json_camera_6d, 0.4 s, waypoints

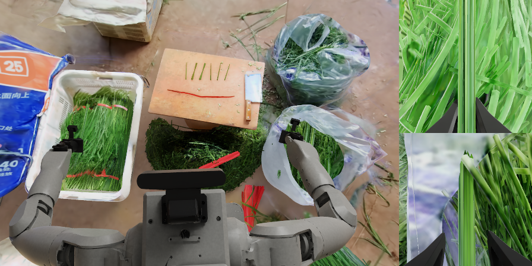R 474 22 1578, 12 -8 99, 96 26 -9, 44. L -635 48 1554, 4 -19 98, 100 6 -3, 17. Camera 1367, 0 -33 -94
{"right": {"position": [0.474, 0.022, 1.578], "rotation": [0.251, -0.963, -0.103, 0.961, 0.260, -0.095], "gripper": 0.044}, "left": {"position": [-0.635, 0.048, 1.554], "rotation": [0.052, -0.980, -0.190, 0.998, 0.059, -0.029], "gripper": 0.017}}

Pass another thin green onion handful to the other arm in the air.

{"right": {"position": [0.473, 0.024, 1.588], "rotation": [0.252, -0.962, -0.102, 0.961, 0.261, -0.093], "gripper": 0.038}, "left": {"position": [-0.633, 0.049, 1.558], "rotation": [0.053, -0.980, -0.189, 0.998, 0.060, -0.031], "gripper": 0.012}}
